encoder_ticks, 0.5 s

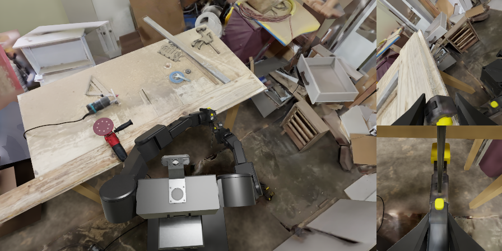R joints -13 20 9 -67 -16 25 23, 501 -242 -80, 72 35 -60, 44 -90 1, 21. L joints 53 7 -71 46 -2 -17 1, 547 -224 64, 42 -82 -40, -75 -6 -66, 38. Camera -172 -40 1214, 49 -1 -87, -7 -100 -2
1904,2279,2154,1286,1869,2338,2313,21,2647,2123,1242,2567,2023,1849,2056,38

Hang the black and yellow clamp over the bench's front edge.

1888,2278,2145,1272,1864,2343,2282,0,2635,2116,1223,2560,2016,1838,2041,0
